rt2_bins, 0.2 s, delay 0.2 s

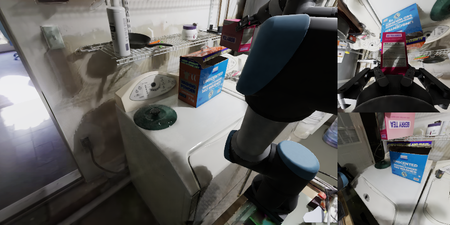R 428 -251 442, 82 -24 -52, 28 96 1, 60. Camera -19 522 557, 64 -50 -58, -61 -79 1

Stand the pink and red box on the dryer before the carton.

0 127 128 83 128 128 128 194
